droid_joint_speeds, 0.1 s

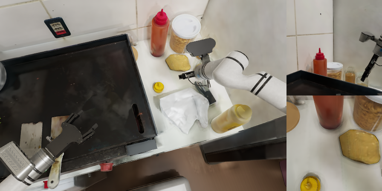R joints 75 64 -152 -60 -86 -58 215, 536 -247 161, 40 0 -92, 0 -100 0, 57. L joints -8 -73 91 83 39 59 -98, 414 179 300, 53 -83 -15, -84 -54 0, 61. Camera 233 45 893, 34 -10 -94, -27 -96 0

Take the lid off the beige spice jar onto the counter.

[-0.08, -0.32, 0.17, 0.43, 0.33, -0.34, -0.65, 0.06, 0.00, 0.00, 0.00, 0.00, 0.00, 0.00, 0.00, 0.00]
